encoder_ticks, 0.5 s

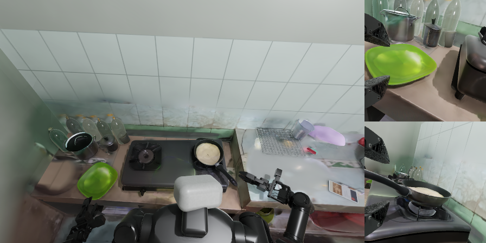R joints 7 -40 -37 -93 -94 89 28, 368 -303 301, 48 86 -16, 15 -26 -95, 70. L joints 54 13 54 -97 -32 -33 -17, 179 606 143, 84 18 -51, -42 -37 -83, 54. Camera -89 49 1310, 64 3 -76, 7 -100 3
2122,1593,1630,995,979,3064,2367,70,2657,2200,2659,944,1682,1669,1855,54

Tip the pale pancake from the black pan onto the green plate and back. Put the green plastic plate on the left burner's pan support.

2193,1530,1729,1020,638,2934,2080,69,2655,2216,2606,1014,1567,1668,2027,45
